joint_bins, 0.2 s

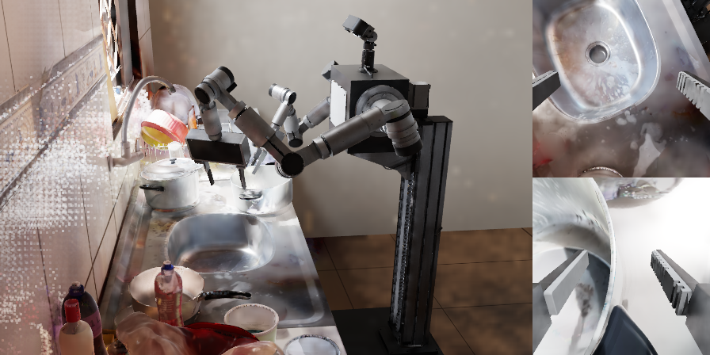R joints 132 -65 -110 -127 46 116 38, 353 -234 101, 50 24 -83, 21 -97 -15, 49. L joints -156 -80 109 -72 -63 130 73, 466 302 253, -18 -38 -90, -90 43 0, 90. Camera 519 1838 828, -10 -93 -34, -99 10 0

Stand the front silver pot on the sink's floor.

128 128 128 128 128 127 128 138 128 128 128 128 128 128 128 255
